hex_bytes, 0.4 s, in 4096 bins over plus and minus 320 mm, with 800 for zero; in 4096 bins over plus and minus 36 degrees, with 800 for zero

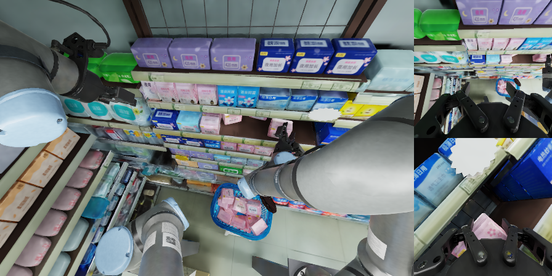R 344 694 487, 45 0 89, 61 73 -31, 72. L -295 337 370, 10 88 46, 98 0 -21, 88. Camera 764, -8 83 55, 100 10 0

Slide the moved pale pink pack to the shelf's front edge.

7977977D18387CD80C2CF800800800800800800000
